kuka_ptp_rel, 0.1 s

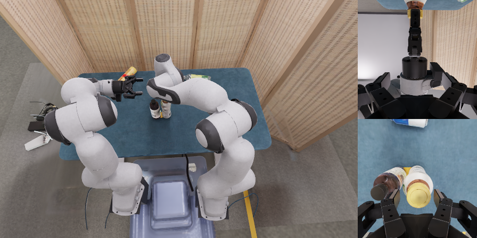R joints 15 12 18 -114 -5 125 -17, 505 66 226, 1 1 -100, 12 -99 0, 57. L joints 3 9 22 -130 -78 76 -85, 492 191 339, 12 -99 0, 99 12 0, 85. Camera -162 -34 1205, 47 1 -88, 5 -100 2

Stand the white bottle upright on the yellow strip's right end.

R: PTP_REL {A1 -0.08, A2 -0.55, A3 0.06, A4 0.12, A5 0.26, A6 -0.60, A7 -0.20}
R: GRIP(67.1)
L: GRIP(85.0)
